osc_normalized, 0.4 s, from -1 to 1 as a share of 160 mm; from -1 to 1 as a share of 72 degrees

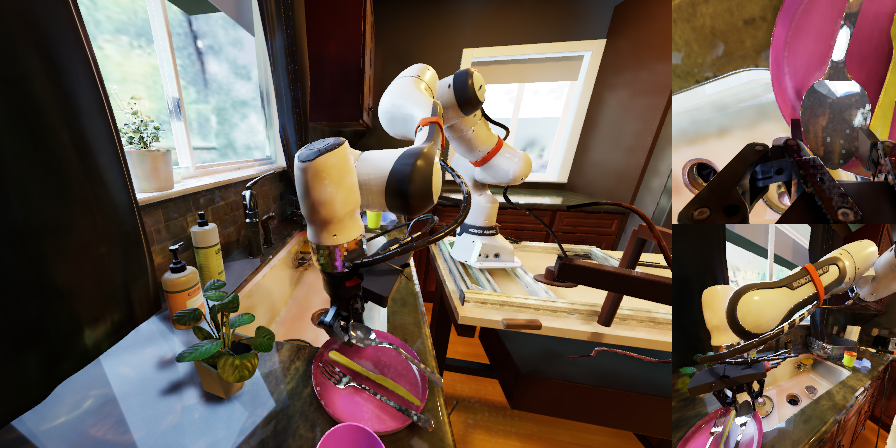R 362 559 40, -12 -15 -98, 31 93 -19, 44. Camera 309 934 377, 21 -93 -31, -97 -22 0

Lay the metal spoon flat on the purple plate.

[0.006, 0.002, 0.000, 0.000, 0.000, 0.000, 0.92]
